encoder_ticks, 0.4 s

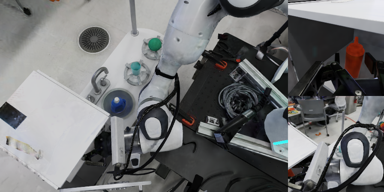R joints -16 73 45 -118 157 120 -42, 525 444 296, 75 63 -18, 64 -76 0, 50. Camera 283 408 1081, 20 -29 -94, -82 -57 0
1863,2880,2566,703,3836,3414,1567,50

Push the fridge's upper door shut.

1738,2799,2609,563,3773,3541,1558,49
